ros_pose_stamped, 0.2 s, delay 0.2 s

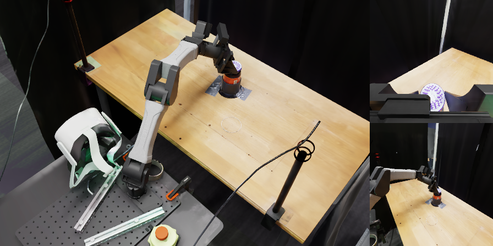R 595 110 133, 72 -60 -36, -63 -77 3, 72. Camera -297 -553 1137, 43 45 -78, 73 -69 0
pose: {position: {x: 0.5952, y: 0.1102, z: 0.1330}, orientation: {x: 0.778, y: -0.269, z: 0.530, w: 0.202}}
gripper: {position: 0.0724}

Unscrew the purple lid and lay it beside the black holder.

pose: {position: {x: 0.5940, y: 0.1104, z: 0.1352}, orientation: {x: 0.777, y: -0.269, z: 0.531, w: 0.203}}
gripper: {position: 0.0330}
